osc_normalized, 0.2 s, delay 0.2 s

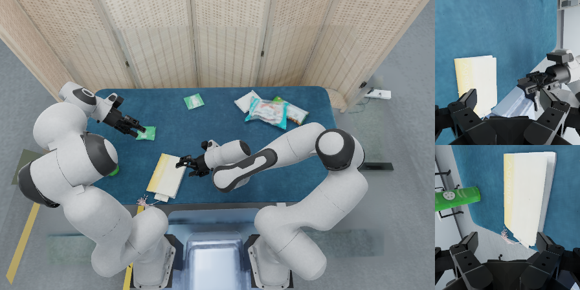R 326 129 133, -4 79 -61, -17 -61 -77, 79. L 457 318 240, -21 -74 -64, -18 -62 77, 85. Camera -106 -22 1211, 46 0 -89, 0 -100 0

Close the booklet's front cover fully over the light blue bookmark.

[-0.003, -0.006, 0.035, 0.000, 0.000, 0.000, -0.87, 0.000, 0.000, 0.000, 0.000, 0.000, 0.000, -1.00]
